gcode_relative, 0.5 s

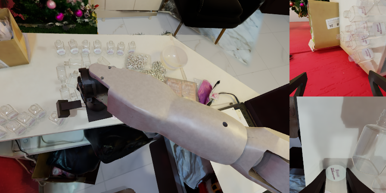R 506 -77 13, 0 1 -100, 100 5 0, 28. L 444 239 114, 93 0 -37, -37 -1 -93, 89. Camera 330 -54 551, 34 -33 -88, -25 -94 25

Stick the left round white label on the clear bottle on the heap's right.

T1 G91 G1 X0.1 Y-55.2 Z67.3 A-0.2 B-0.3 C12.9 S23.6
